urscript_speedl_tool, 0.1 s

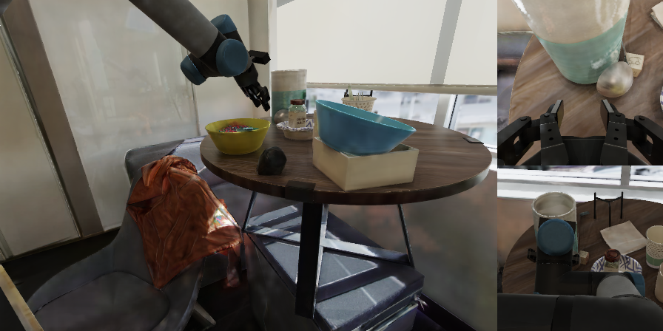R 39 119 883, 39 81 44, 57 16 -80, 45. Camera 204, -2 37 93, 100 5 0

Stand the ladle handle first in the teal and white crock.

speedl(in_tool([-0.008, -0.014, 0.044, -0.14, 0.00, -0.15]), a=5)
rq_move(241)
